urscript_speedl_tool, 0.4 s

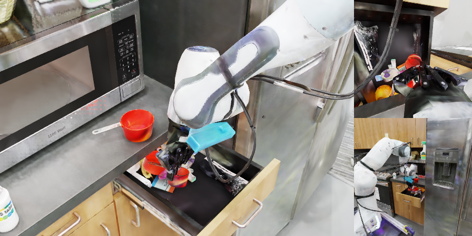R -14 748 697, -19 96 -20, -69 -28 -67, 6. Camera 720, 0 63 78, 100 0 0

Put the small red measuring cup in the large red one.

speedl(in_tool([-0.067, 0.044, -0.207, 0.35, -0.39, -0.01]), a=5)
rq_move(254)
